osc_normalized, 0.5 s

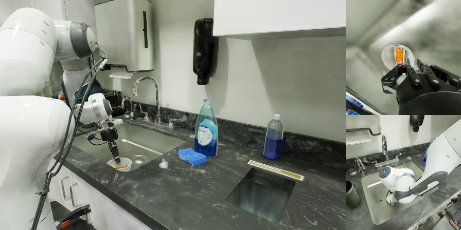R 506 312 -105, 1 -34 -94, 52 81 -28, 32. Camera -107 -454 405, 79 54 -28, 56 -83 -1

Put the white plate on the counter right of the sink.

[0.001, 0.000, -0.006, -0.002, -0.005, -0.005, 1.00]
